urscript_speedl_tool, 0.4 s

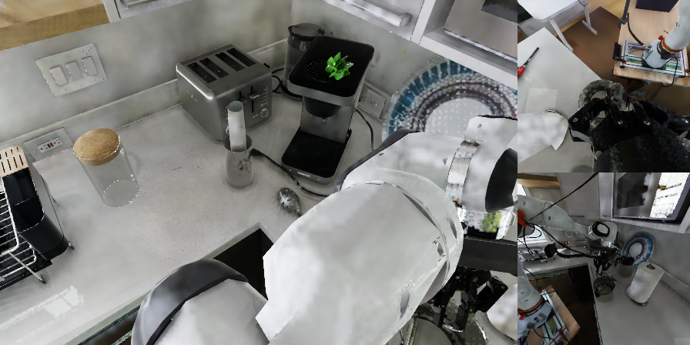R 331 597 189, -8 82 -57, -98 2 17, 31. Camera 802, 0 75 66, 100 0 0

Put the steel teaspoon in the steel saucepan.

speedl(in_tool([-0.066, -0.020, 0.115, -0.02, 0.00, 0.03]), a=5)
rq_move(255)
